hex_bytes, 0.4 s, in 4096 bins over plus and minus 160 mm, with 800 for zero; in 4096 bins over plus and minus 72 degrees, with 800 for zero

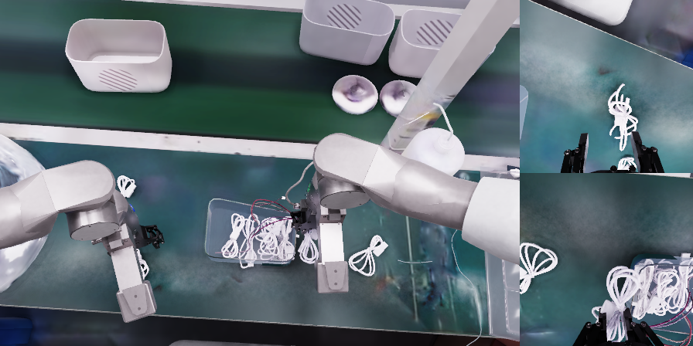R 124 792 236, 0 100 0, -100 0 0, 19. L -194 802 198, -1 100 0, -94 -1 -33, 52. Camera 868, 3 91 40, 100 -3 0

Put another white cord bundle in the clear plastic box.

750C388287FF7F98A0E7F7C592C8D87FD8007F0405
